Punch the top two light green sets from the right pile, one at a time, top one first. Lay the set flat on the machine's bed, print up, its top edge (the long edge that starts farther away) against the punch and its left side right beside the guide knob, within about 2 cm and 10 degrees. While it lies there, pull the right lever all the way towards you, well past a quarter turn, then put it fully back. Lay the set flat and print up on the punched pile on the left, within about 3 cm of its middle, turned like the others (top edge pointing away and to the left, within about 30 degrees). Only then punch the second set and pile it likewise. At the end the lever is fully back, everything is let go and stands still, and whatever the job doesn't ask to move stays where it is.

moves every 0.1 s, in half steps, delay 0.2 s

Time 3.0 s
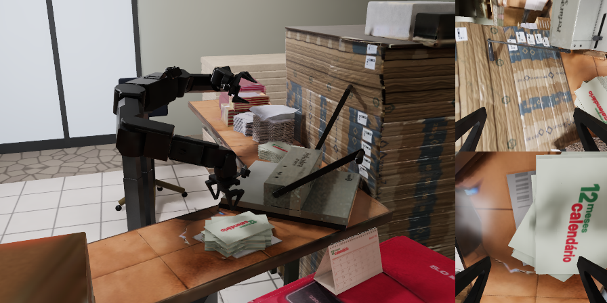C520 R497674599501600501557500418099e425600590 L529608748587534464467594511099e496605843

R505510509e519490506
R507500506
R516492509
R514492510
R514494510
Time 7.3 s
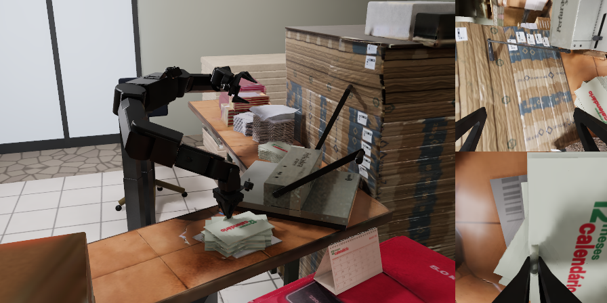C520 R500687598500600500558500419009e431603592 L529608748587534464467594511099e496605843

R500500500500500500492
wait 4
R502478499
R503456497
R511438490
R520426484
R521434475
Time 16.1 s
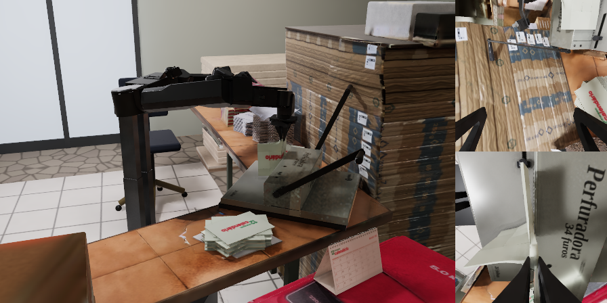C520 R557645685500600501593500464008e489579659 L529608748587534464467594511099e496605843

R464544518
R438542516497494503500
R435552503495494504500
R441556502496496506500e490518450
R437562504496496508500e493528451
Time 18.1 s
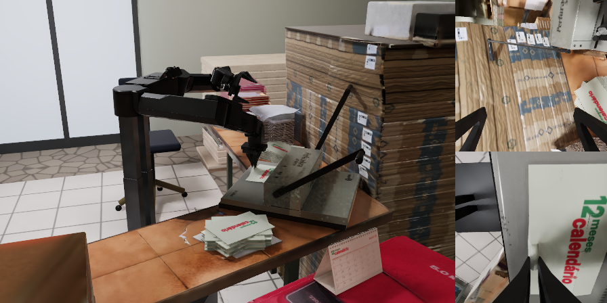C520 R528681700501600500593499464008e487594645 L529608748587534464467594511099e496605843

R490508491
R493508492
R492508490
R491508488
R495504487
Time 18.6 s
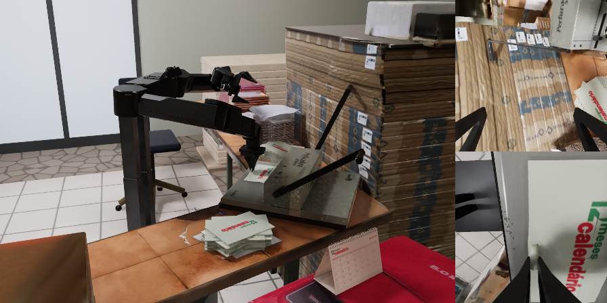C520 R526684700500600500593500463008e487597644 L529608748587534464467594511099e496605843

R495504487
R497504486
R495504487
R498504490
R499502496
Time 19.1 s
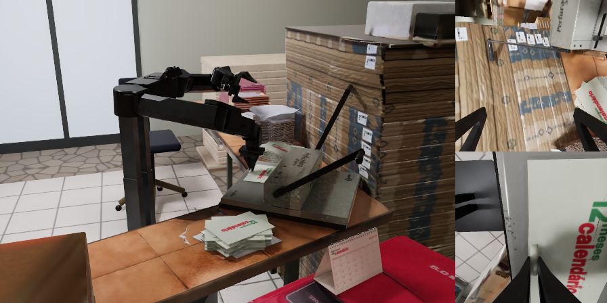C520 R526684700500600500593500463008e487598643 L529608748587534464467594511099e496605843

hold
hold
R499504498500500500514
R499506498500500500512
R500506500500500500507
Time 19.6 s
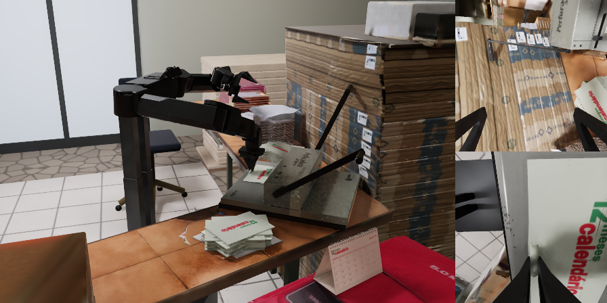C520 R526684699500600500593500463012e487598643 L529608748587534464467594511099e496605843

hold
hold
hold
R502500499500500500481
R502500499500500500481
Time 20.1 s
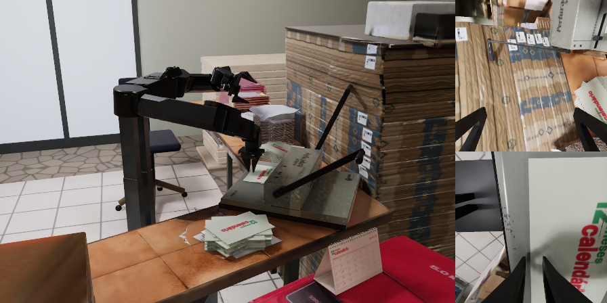C520 R525685699500600501593500463019e487598643 L529608748587534464467594511099e496605843

R502500499500500500492
R502500499500500500492
R500500500500500500492
R511480496
R523462492
R545444483
R567426480500504494492
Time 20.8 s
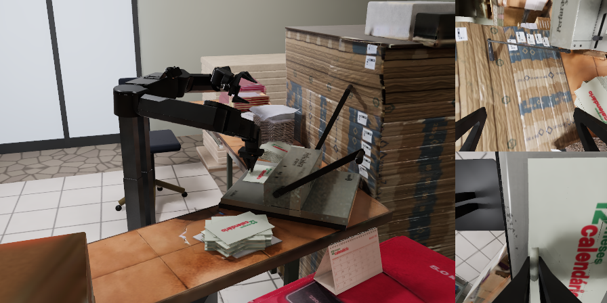C520 R525685699498600501594503465009e487597643 L529608748587534464467594511099e496605843

R581418477500504494492
R581416477500504494492
R583414482500504494492
R578410491
R559420499500504494492
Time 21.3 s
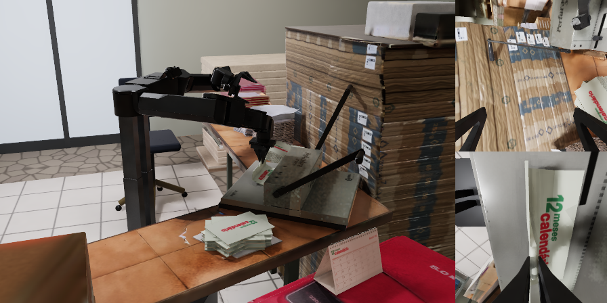C520 R539669691497600500593503464009e486590644 L529608748587534464467594511099e496605843

R536428506500504494492
R506440517e494446519
R492446524e491440516
R475458520494494496492
R458472530499494498492
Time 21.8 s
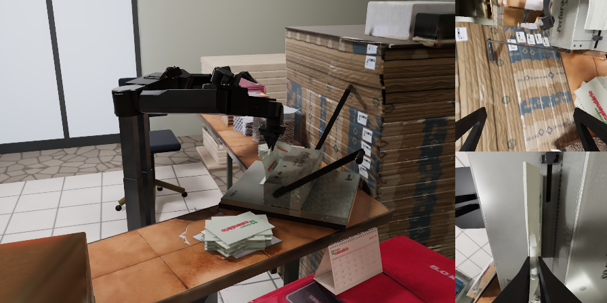C520 R546654689500600501592501460009e486582647 L529608748587534464467594511099e496605843

R446488528501494502492
R447490517e483464489
R454496515e486470492
R457504511496496500492
R481492505
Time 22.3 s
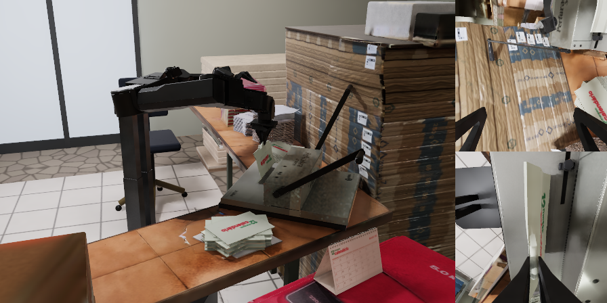C520 R536652695500600501592500462009e484575646 L529608748587534464467594511099e496605843

R502472495
R539458484
R564452477
R555462486500504494492
R547478500502502495492
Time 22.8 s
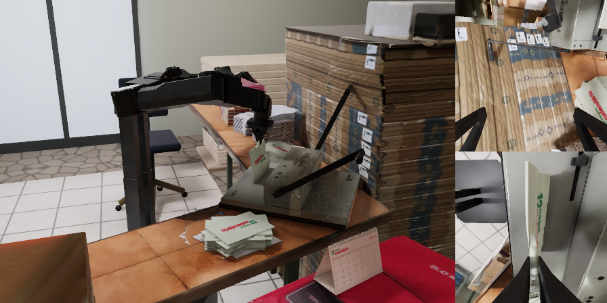C520 R537649692498600500593502464009e483573646 L529608748587534464467594511099e496605843

R539488507
R545490507e515502539
R536496504e513504536
R524496502
R519494506
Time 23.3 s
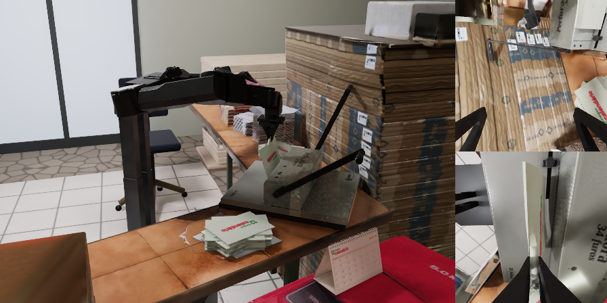C520 R546647689500600501593501463009e485574650 L529608748587534464467594511099e496605843

R517498506
R519500510
R517500511
R517498511
R516498509
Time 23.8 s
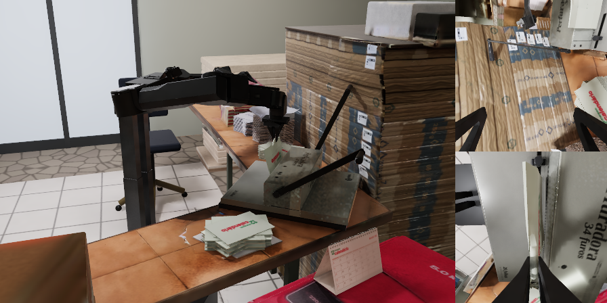C520 R550646687500600501593500463009e486575652 L529608748587534464467594511099e496605843

R513498512
R507498514
R504498516
R502498516
R501498519
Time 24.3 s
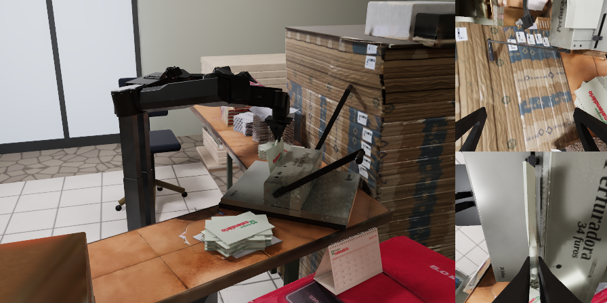C520 R552646686500600501593500462009e487576654 L529608748587534464467594511099e496605843

R501500515
R500500506
hold
hold
hold
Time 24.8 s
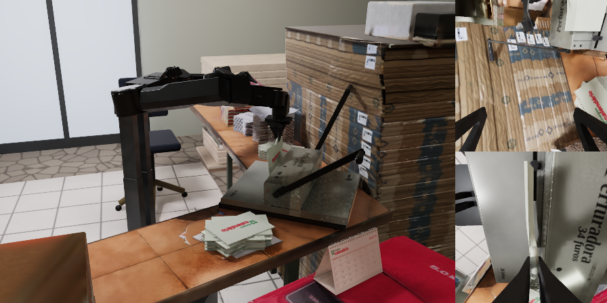C520 R552646688500600501593500463009e487576655 L529608748587534464467594511099e496605843

hold
hold
hold
hold
hold
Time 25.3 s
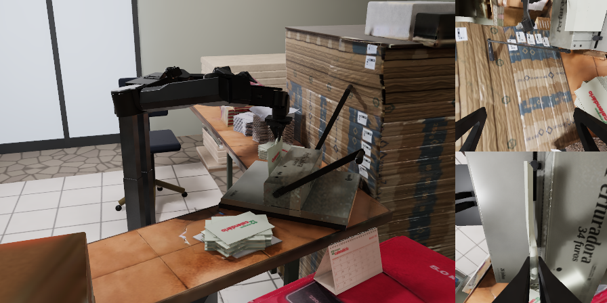C520 R552646688500600501593500463009e487576655 L529608748587534464467594511099e496605843

hold
hold
hold
hold
hold
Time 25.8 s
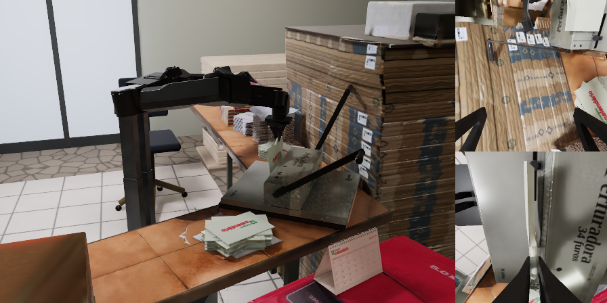C520 R552646688500600501593500463009e487576655 L529608748587534464467594511099e496605843

hold
hold
hold
hold
hold
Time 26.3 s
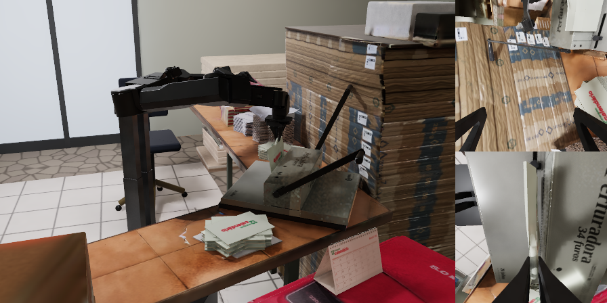C520 R552646688500600501593500463009e487576655 L529608748587534464467594511099e496605843

hold
hold
hold
hold
hold
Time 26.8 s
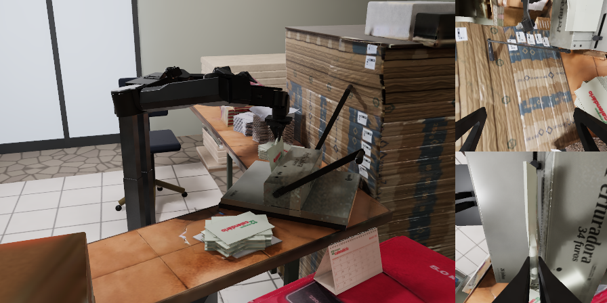C520 R552646688500600501593500463009e487576655 L529608748587534464467594511099e496605843

hold
hold
hold
hold
hold
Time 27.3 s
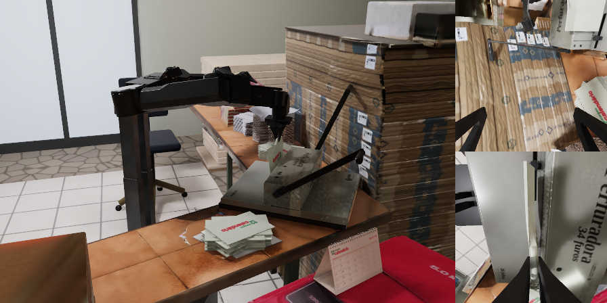C520 R552646688500600501593500463009e487576655 L529608748587534464467594511099e496605843

hold
hold
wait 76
R511506496
R521512492
R519520495
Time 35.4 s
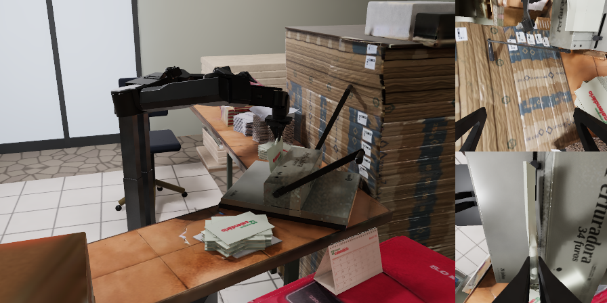C520 R552646688500600501593501464009e488577656 L529608748587534464467594511099e496605843

R508520505
R490516512
R476516515
R465520515
R467522504
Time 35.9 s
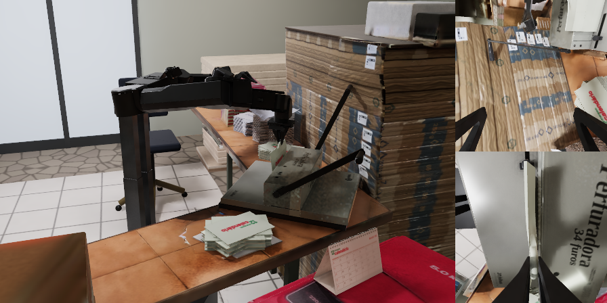C520 R553651690500600502592501462009e489580656 L529608748587534464467594511099e496605843

R478522491
R476526494
R470534498
R463540503e495520468
R453550505e495528463
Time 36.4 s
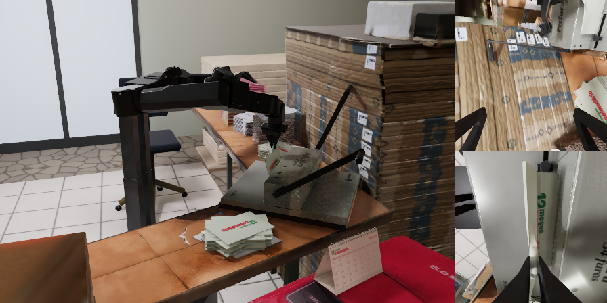C520 R547657692501600502593500462009e488581653 L529608748587534464467594511099e496605843

R444560516
R448552515
R448548515
R448552510
R443556508e495544470
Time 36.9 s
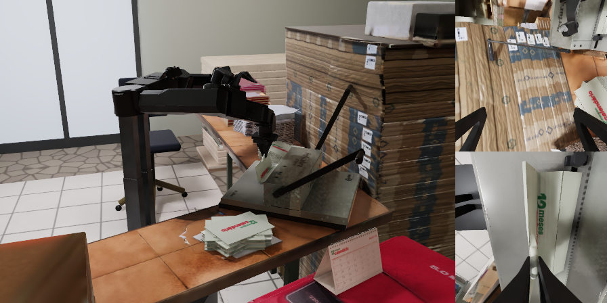C520 R538668696502600501593499462009e487586647 L529608748587534464467594511099e496605843

R458546503e497544474
R463536509505500507492
R479518506
R480516503
R477518502
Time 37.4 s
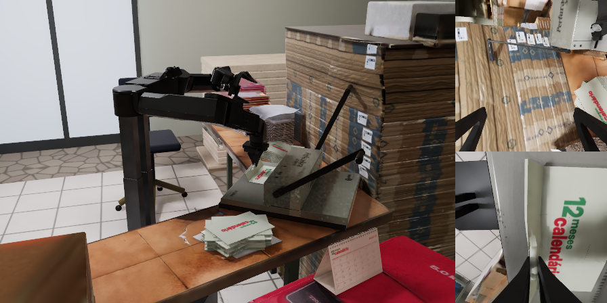C520 R529678698500600500593500463009e487593645 L529608748587534464467594511099e496605843

R480520499e496526484
R482520498e496526484
R485520499
R490514497
R494508496
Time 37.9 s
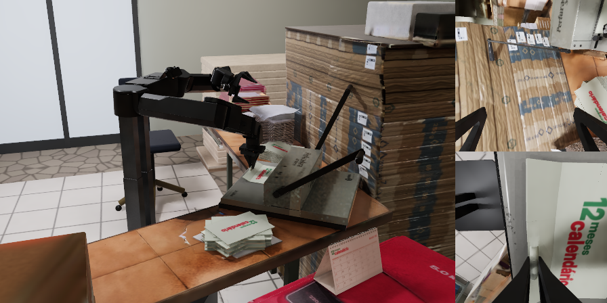C520 R526682700500600500593501463009e487596644 L529608748587534464467594511099e496605843

R495512493
R499516492
R499514492
R499508492
R501504491
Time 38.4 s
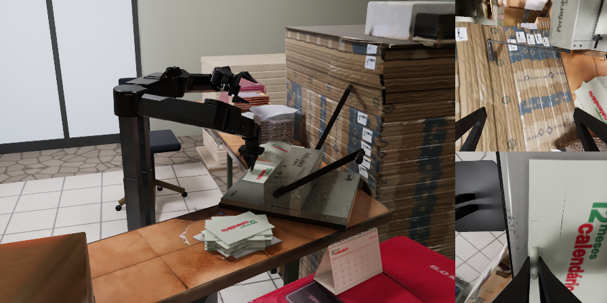C520 R525684701500600501593501464009e487597643 L529608748587534464467594511099e496605843

R501504491
R501504491
R501504491
R501504491
R501504491
R502504493
R500502496
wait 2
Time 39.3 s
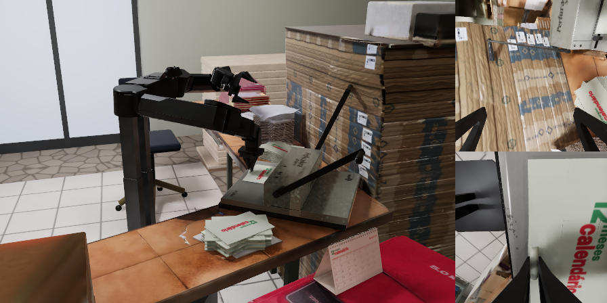C520 R525685700500600501593501463009e487598643 L529608748587534464467594511099e496605843

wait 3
R500500500499500498522
R500500500499500498522
R498500501500498500518
R497498503
R500498504
R500498504
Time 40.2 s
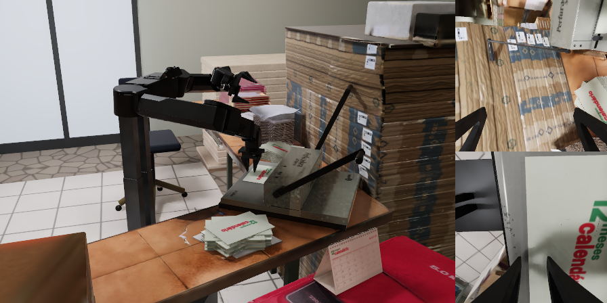C520 R525685699500600500593500463030e487597643 L529608748587534464467594511099e496605843

hold
R499474503
R501450502
R507416491502500499515
R518388479500500496515
R524396461492486490508
R523414458488472490500
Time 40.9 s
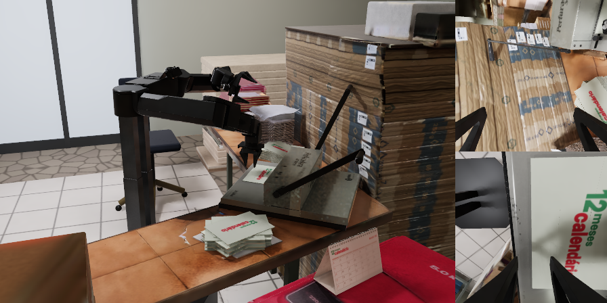C520 R526673696499600499593501463043e485591641 L529608748587534464467594511099e496605843

R524432451483470489500
R532436435481472488500
R539432422481474488500e477436496
R541434415481476488500e476440494
R543434414478476487500
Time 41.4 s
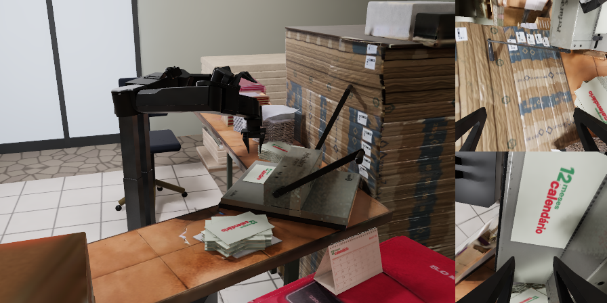C520 R529657684507599487599492494044e481577638 L529608748587534464467594511099e496605843

R539438420483474487500
R537440422483474489500
R538436424483476489500
R543440433486476486500
R540448441489478487500
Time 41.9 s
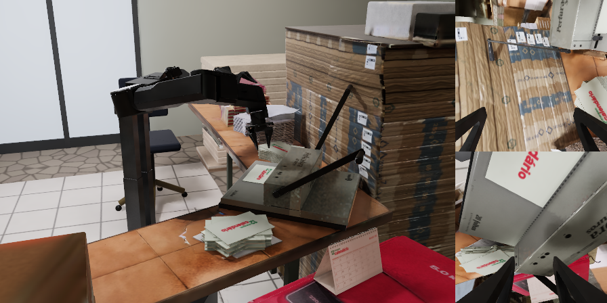C520 R537645663521594471596486525044e476570634 L529608748587534464467594511099e496605843

R527464458495486493500
R528476460493486494500
R534482449489478493500
R523488464499486496500
R524490466500486496500e489504483
